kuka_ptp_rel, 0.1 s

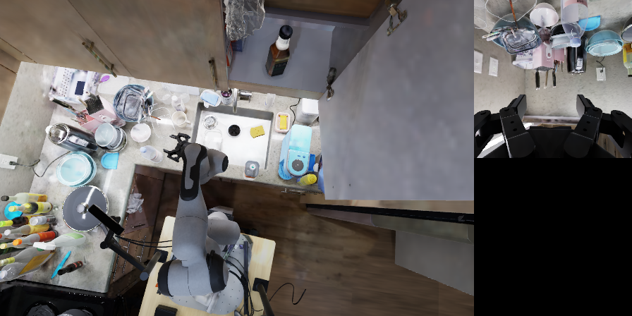R joints 9 -31 12 -160 94 123 12, 351 294 412, 17 91 -39, -98 19 1, 64. Camera 162 -82 1532, 17 4 -99, 21 -98 0

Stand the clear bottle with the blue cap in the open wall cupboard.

PTP_REL {A1 0.65, A2 1.81, A3 1.02, A4 0.29, A5 1.66, A6 0.28, A7 -1.97}
GRIP(64.1)
